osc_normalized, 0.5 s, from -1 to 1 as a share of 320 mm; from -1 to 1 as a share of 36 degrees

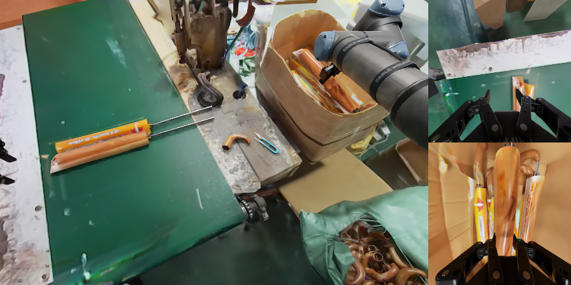R 749 -530 427, 15 6 -99, -36 93 0, 39. L 483 509 495, 1 -9 -100, 98 18 0, 66. Camera 156 1 1080, 50 -8 -86, -15 -99 0

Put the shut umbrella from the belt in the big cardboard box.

[0.000, -0.002, -0.050, -0.004, 0.002, -0.001, -0.25, 0.000, 0.000, 0.000, 0.000, 0.000, 0.000, -0.52]
